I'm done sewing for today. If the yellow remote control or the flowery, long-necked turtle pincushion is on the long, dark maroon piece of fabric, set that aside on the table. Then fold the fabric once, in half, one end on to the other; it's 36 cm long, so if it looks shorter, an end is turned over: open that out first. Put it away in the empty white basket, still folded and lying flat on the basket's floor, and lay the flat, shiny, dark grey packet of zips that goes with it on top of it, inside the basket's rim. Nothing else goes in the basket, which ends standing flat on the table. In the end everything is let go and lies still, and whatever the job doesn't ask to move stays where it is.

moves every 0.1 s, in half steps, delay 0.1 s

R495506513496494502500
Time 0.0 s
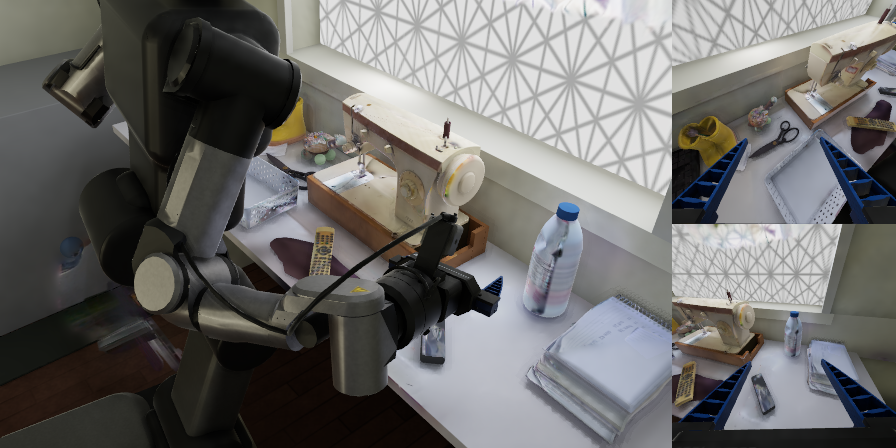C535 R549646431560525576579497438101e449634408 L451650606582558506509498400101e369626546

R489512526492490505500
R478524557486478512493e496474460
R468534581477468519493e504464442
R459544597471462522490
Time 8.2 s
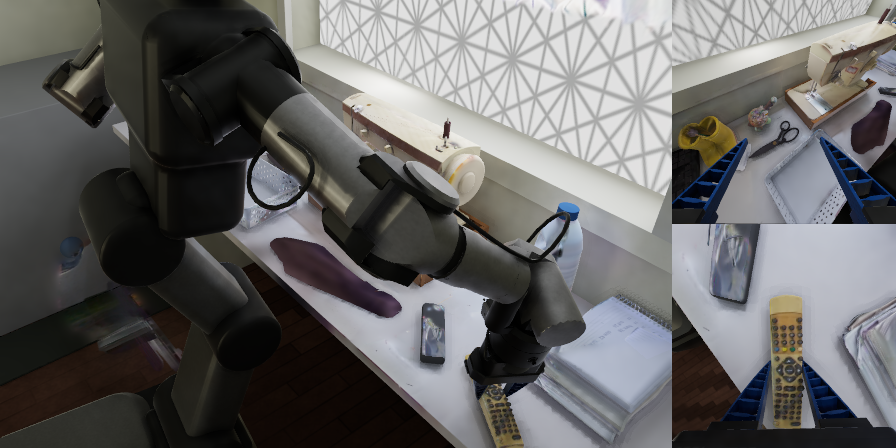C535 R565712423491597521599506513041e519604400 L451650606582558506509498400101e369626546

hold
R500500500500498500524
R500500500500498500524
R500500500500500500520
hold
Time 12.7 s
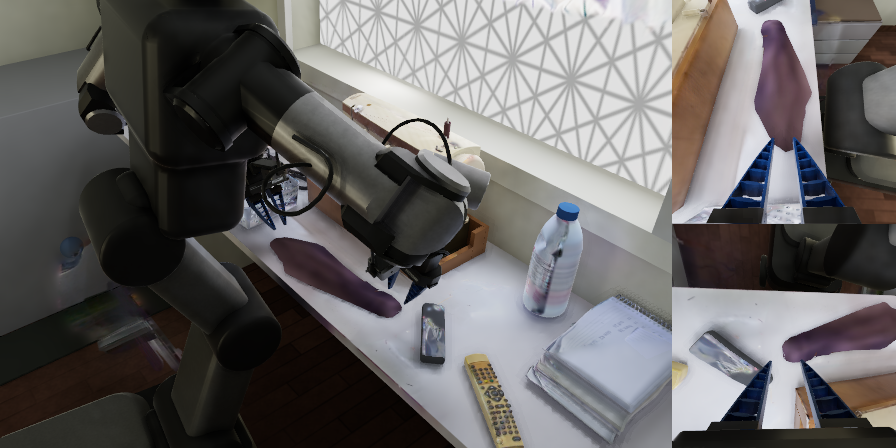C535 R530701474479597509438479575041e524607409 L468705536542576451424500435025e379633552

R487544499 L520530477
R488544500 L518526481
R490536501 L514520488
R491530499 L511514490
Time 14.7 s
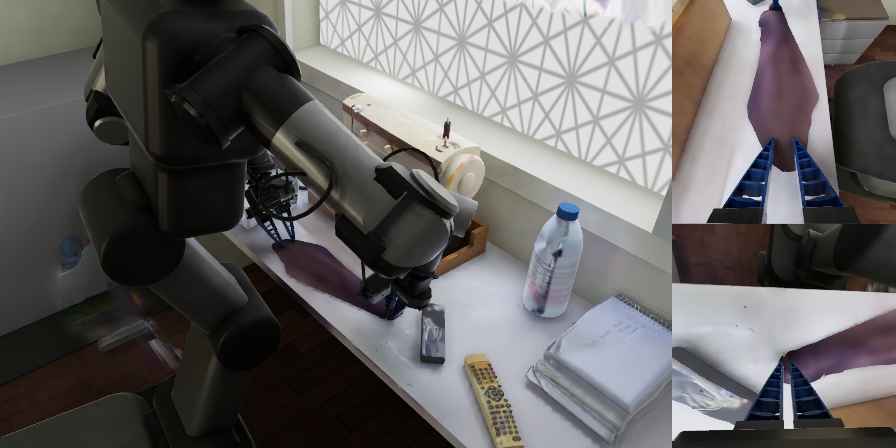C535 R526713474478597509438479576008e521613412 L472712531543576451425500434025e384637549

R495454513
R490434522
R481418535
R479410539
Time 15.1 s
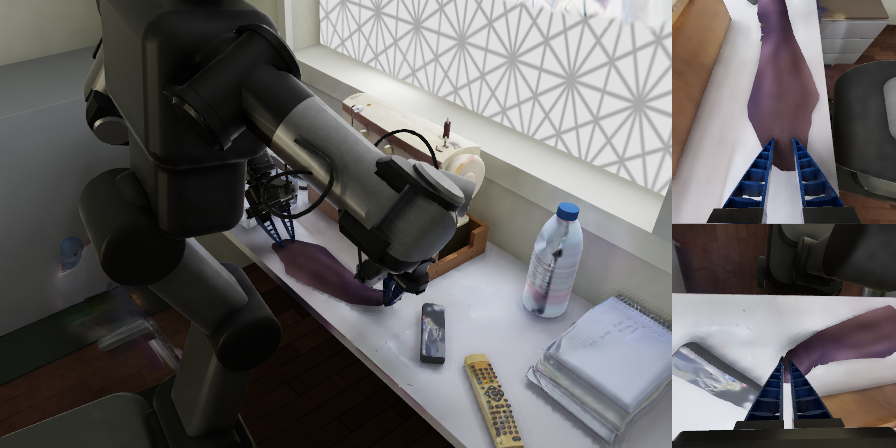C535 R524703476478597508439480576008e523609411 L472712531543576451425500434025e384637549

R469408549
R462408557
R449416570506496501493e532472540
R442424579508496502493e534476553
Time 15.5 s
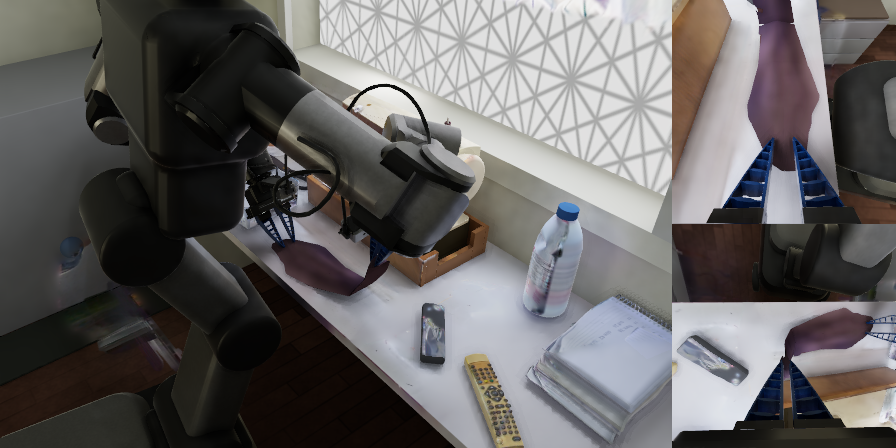C535 R517685485478597509439479577008e527605414 L472712531543576451425500434025e384637549

R436440585510498503493
R427454592512498507493
R422474593514498511493
R419488594516498512493e507514567
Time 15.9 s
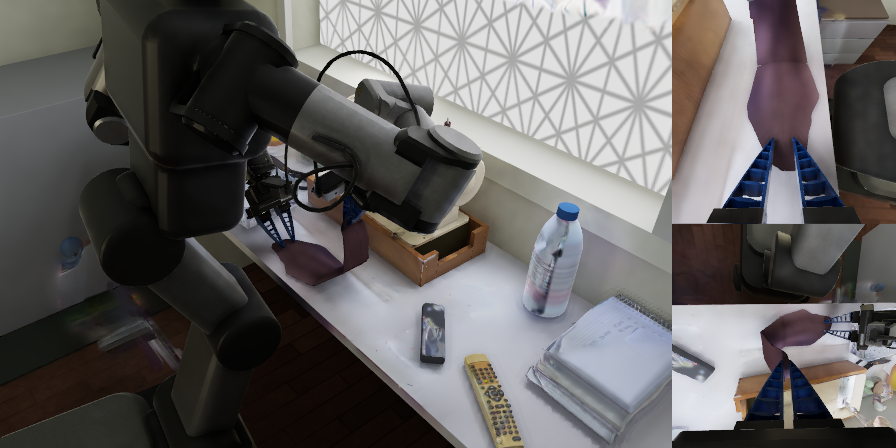C535 R503674502474595515441472576008e531605426 L472712531543576451425500434025e384637549

R422510589518500513493e499518560
R431524582516498512493
R437536567512500512493
R445542558510500511493
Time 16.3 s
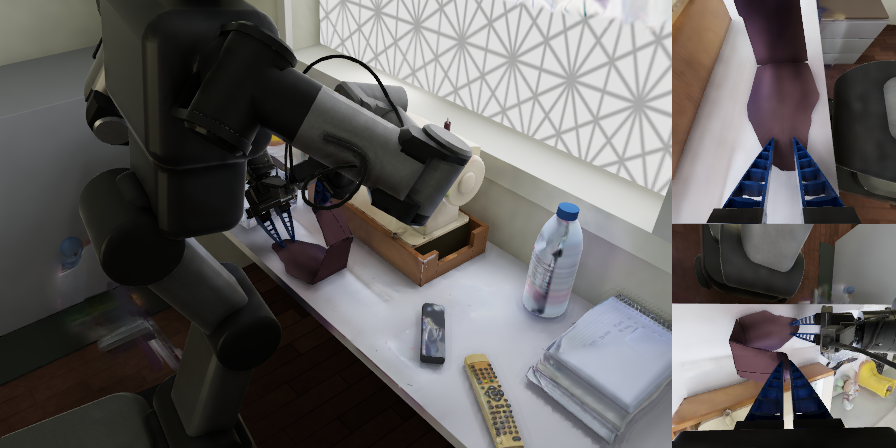C535 R489677520466590526444458572007e530611437 L472712531543576451425500434025e383637549

R451546548507500509493 L497486505
R456546544504500505493 L493474508
R457542542 L477448531498500496500
R456540544 L459428550
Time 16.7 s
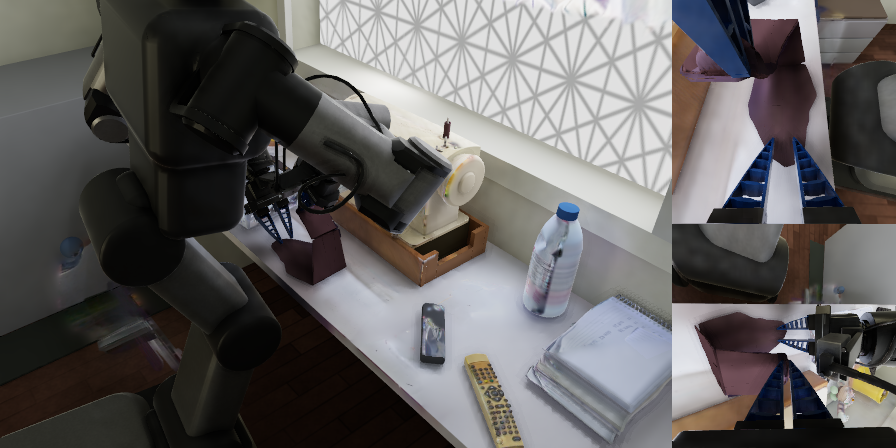C535 R480686530463588530446453570007e525619445 L470708533543576450425499434025e381635551

R459542543 L444428571499500497507
R461546539 L442432575496500495507
R466548534497500501494 L441442581496500495517
R469550528497500498494 L443450580496498495514e461436542
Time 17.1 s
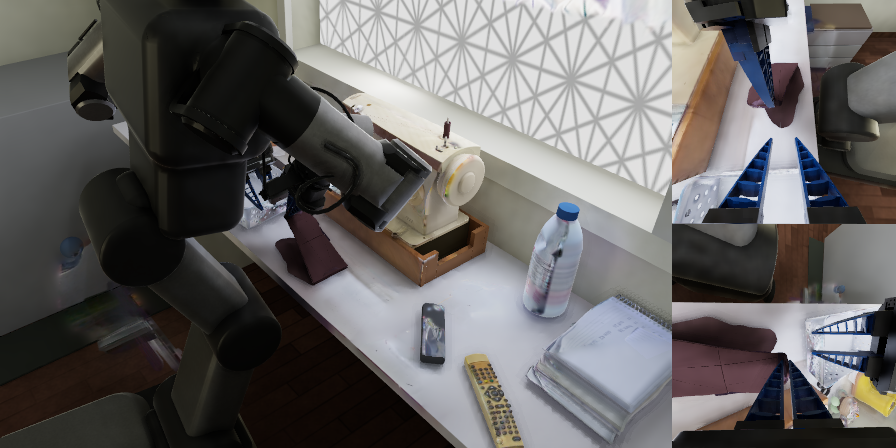C535 R473695538463588530446453570007e519624453 L459694547544573448424500435034e372625558

R476544521497498498494 L458466559497498498512e473448535
R480540514497498498494 L470480538498498499506
R489528510 L489488514
R490516506 L498496503
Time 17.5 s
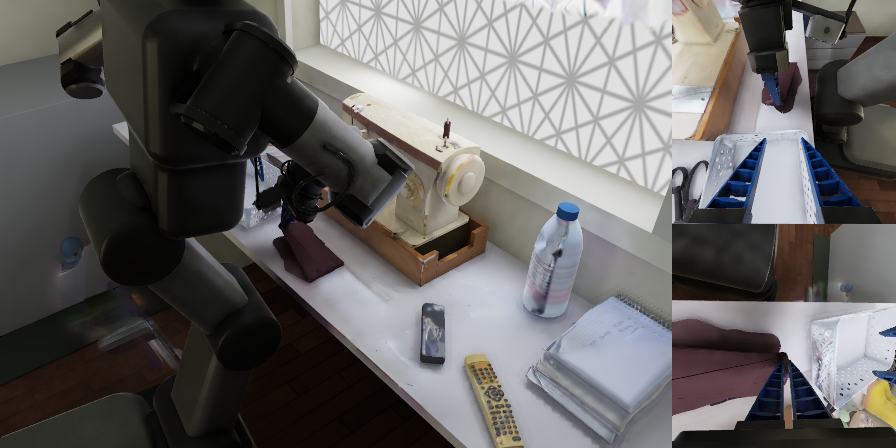C535 R469704541465589528445456571007e513627460 L451688557546571447424500435048e367616563

R494506503 L504498498e499488513
R494500503 L504496498e499488513
R495498504 L500498496
R495498504 L502498497
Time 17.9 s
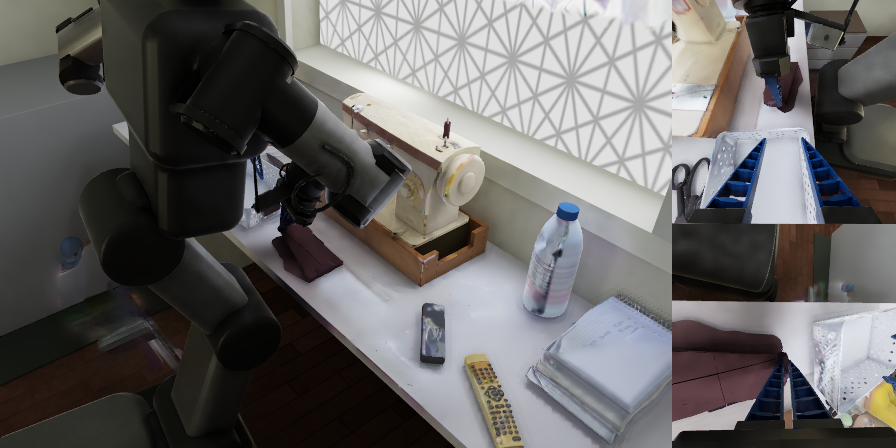C535 R469706542465589528445456571007e512628460 L451687558546571447424500434048e366615565

hold
hold
hold
hold
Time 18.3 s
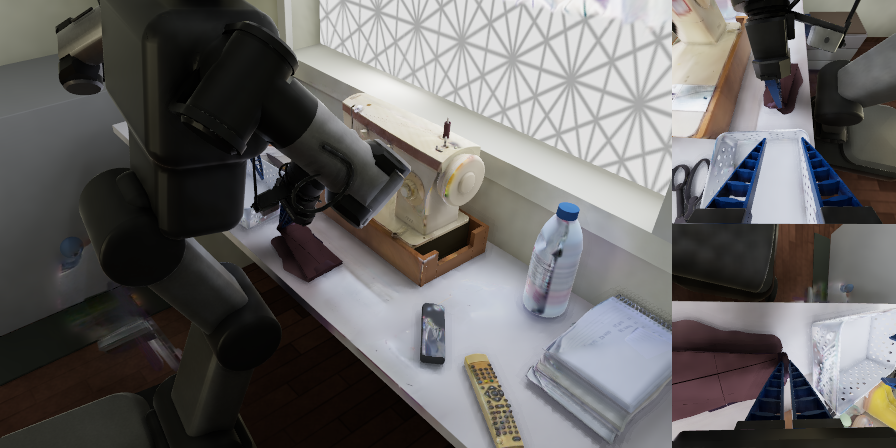C535 R468706542464589528445456571006e512628460 L451687558546571447425500434048e366615564

hold
R500500500498500499524
R500500500498500499524
R502500501500500500517
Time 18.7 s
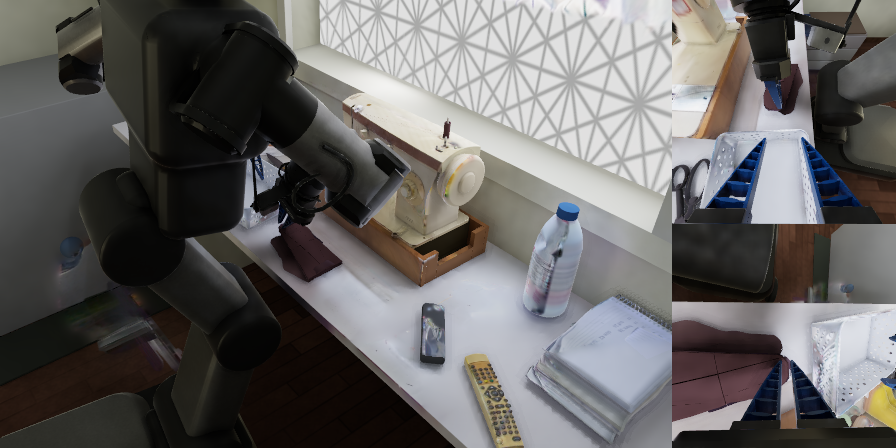C535 R468706542464589527445456571020e512628461 L451687558546571447425500434048e366615565

hold
hold
hold
hold
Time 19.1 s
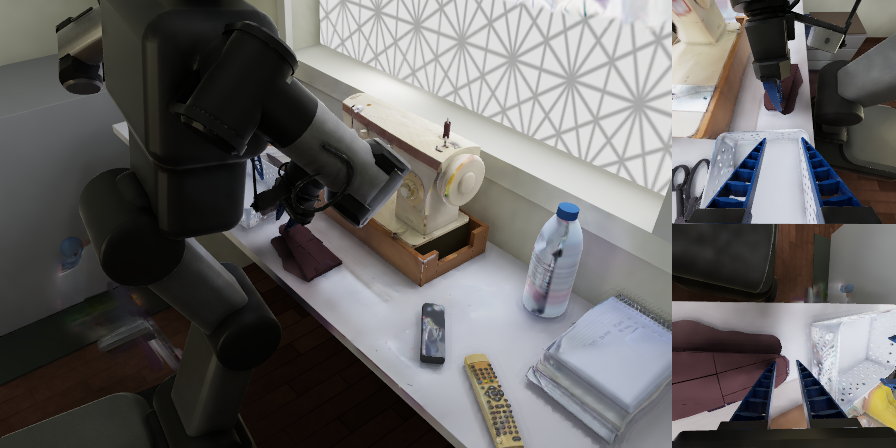C535 R468706542464589527445456571029e512628461 L451687558546571447425500434048e366615565

R503488495
R504474493
R510444487
R516422481500498500500
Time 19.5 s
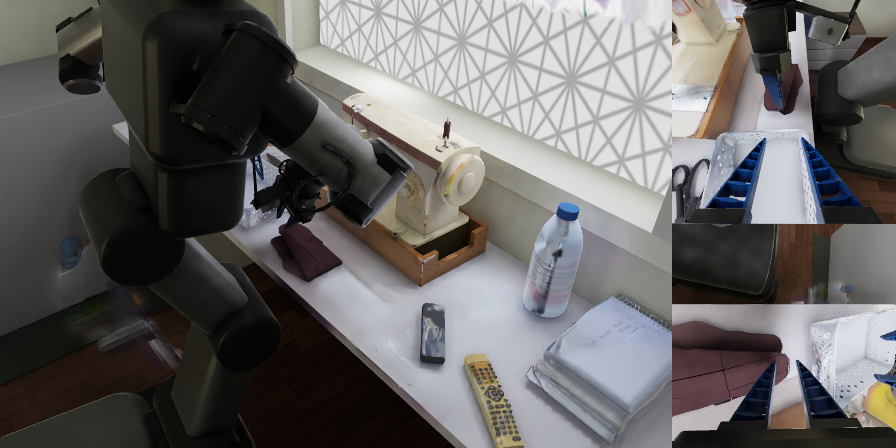C535 R469700540464589527445457572029e516625458 L451687558546571447425500434048e366614565

R544436456499488495511 Le500490512
R568456431494480490511 Le499488513
R587480415491478488516 L508502491501504505500
R591490417493476489511 L521502484503506506500
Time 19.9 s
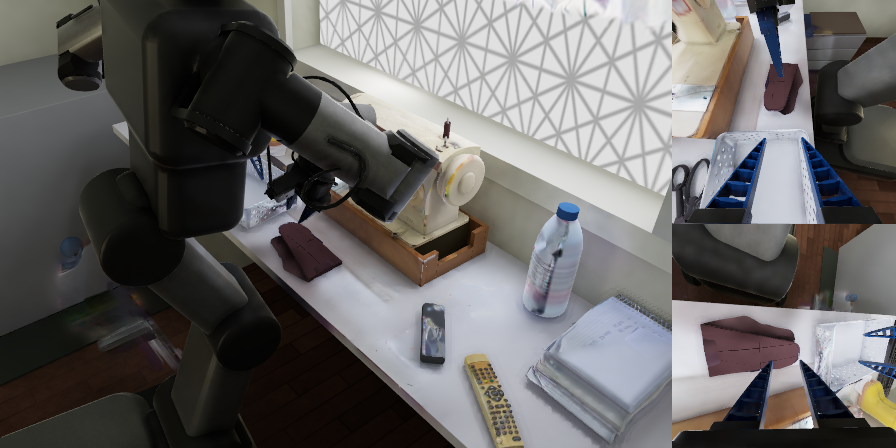C535 R479691529465592520436461567041e523619452 L451687557546571447425499434048e367614567

R593496413491478488515 L546504469506514510500
R590496414491476488511 L564508454506520517500
R588498413492476486513 L581506445509524517500
R591500412492478486508 L585506443510522518500
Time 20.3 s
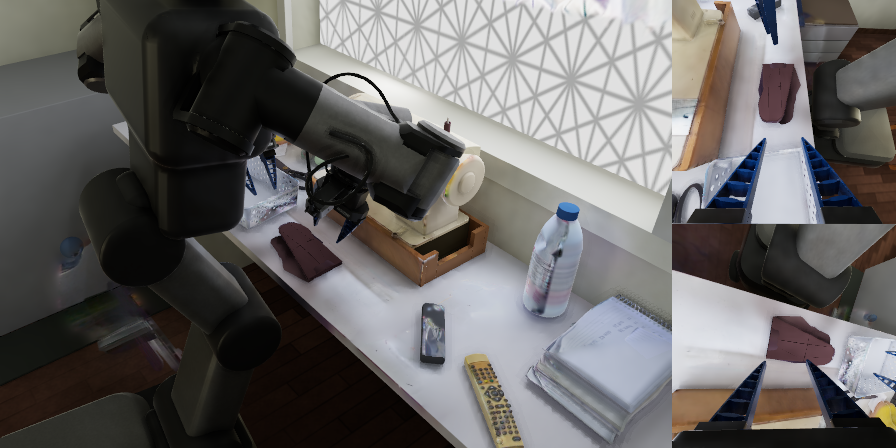C535 R500690508472596507420473554062e531609440 L463690549529579446418491443048e382620575

R589504408492476486509e522448450 L588510438511516516500
R589508408492476486505e517448452 L590514437514512515500e639528536
R590510409492476486500 L590520434518506513500e640520522
R589514411494478487500 L589526439522502510500
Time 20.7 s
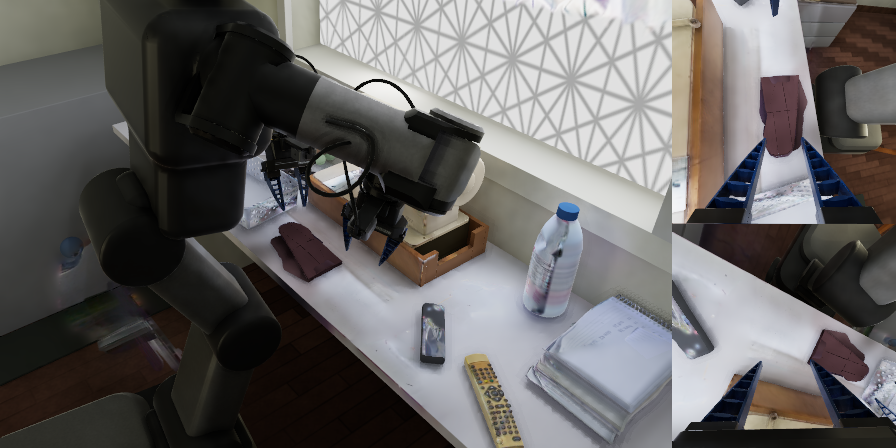C535 R516692492480598498410482541069e534601430 L478692537516586451417485447048e405628581

R588516410495478485500 L583528433519498511500
R587520407495478485500 L580528438519494511500
R582520411495478485500 L556522456515496506500e597492485
R580518412495480485500 L535512472510498503500e567478505
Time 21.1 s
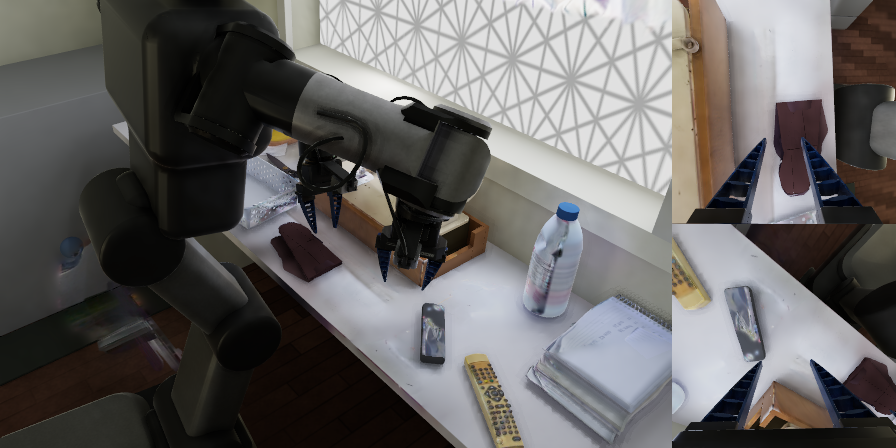C535 R537695472493599492403495522069e533595420 L496698523509593465420486441048e431634575

R555512435496486491500 L514510496505500503500
R535510456496492495500 L505504499
R516506481 L498504503e508484518
R505502491 Le508484518
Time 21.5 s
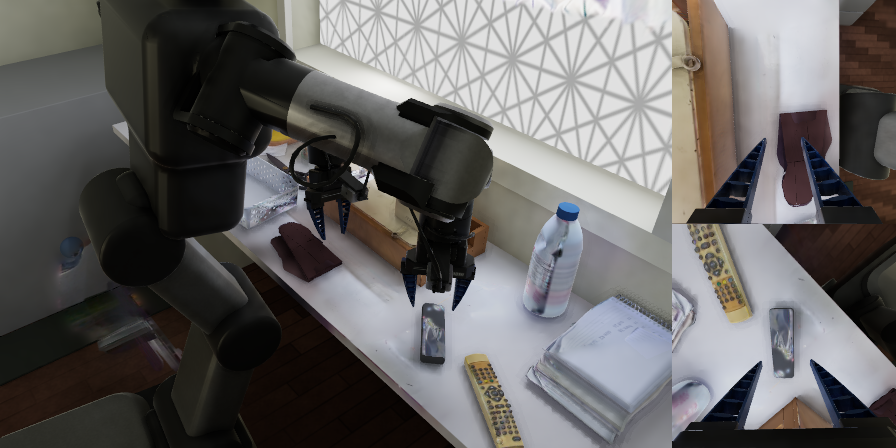C535 R545697462498599490401500514069e532592415 L498699522508594467421486441048e437632575

L499502509
hold
hold
hold
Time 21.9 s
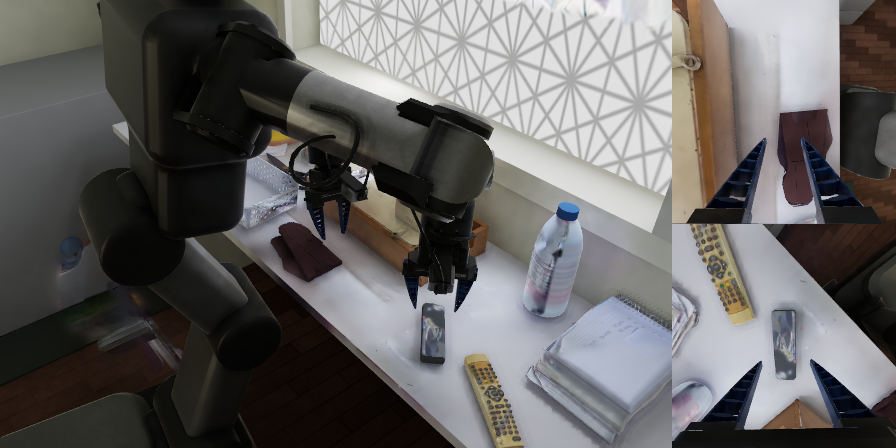C535 R545697462499599489401500514069e532592415 L498699522508594467420486441048e438630577

hold
hold
hold
hold
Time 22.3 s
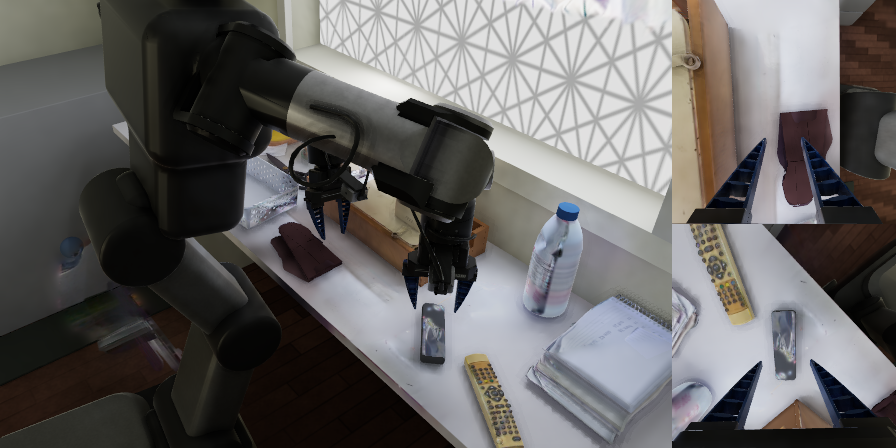C535 R545697462499599489401500514069e532592415 L498700523508594467420486441048e438630577

L501506498
L500510496
R500506500 L503522490e513490505
R498514499 L504534489e517492503
R499530497 L502538492
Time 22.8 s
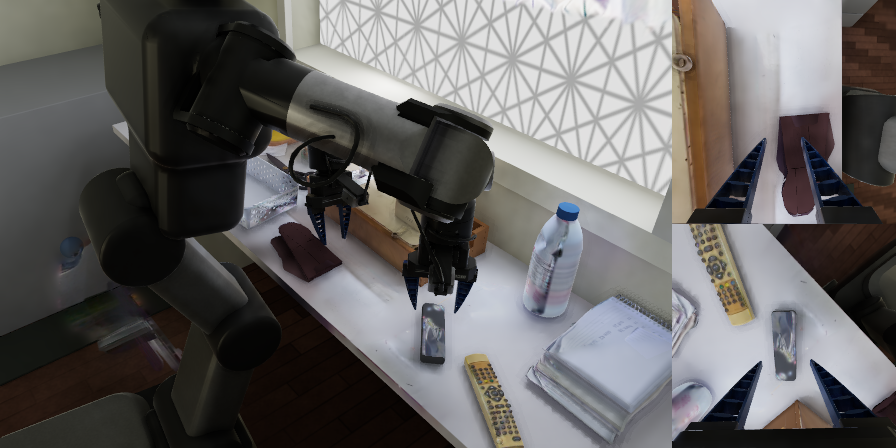C535 R545698462499599489401500514069e532593415 L499703521508594467421486441048e439629577

R499542495 L503538488
R497546494 L501530487
R496544495 L499524490
R497538498 L501518491e508498498
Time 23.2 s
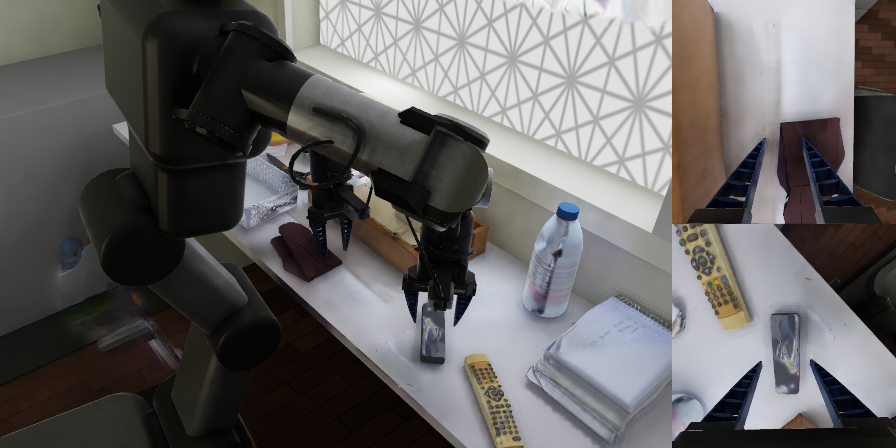C535 R546706460499599489401500514069e532597416 L499710519508594467421486441048e441630575

R497534498 L500514493e509496501
R498524499 L498510499
R498514499 L498508499
R499506502502500501460 L497506501502500501460
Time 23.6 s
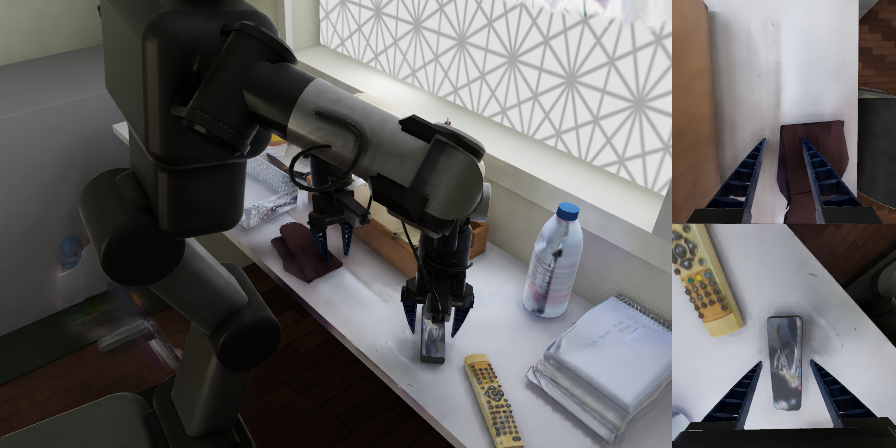C535 R545711460499599489401500514069e531600417 L500712518508594467421486441049e442630574

R498502503502500501460 L497504501502500501460
R499502502500502500460 L498504503503500499464
R501500503500502500461 L495506504502500501482
R501500503500500500466 L495504501500500500485
